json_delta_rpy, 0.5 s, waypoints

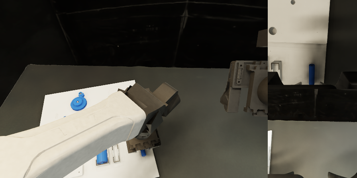R 336 -250 218, 73 -1 -68, -1 -100 0, 73. L 270 -23 46, 19 6 -98, 25 -97 -1, 39. Camera 131 -18 539, 59 5 -80, 3 -100 -3

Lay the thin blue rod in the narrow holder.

{"right": {"position": {"x": 0.0, "y": 0.3, "z": -0.2}, "rotation": {"roll": 0.1, "pitch": 0.1, "yaw": 0.1}}, "left": {"position": {"x": 7.2, "y": 0.0, "z": -16.8}, "rotation": {"roll": -0.3, "pitch": -0.3, "yaw": 0.0}, "grip": 0.51}}
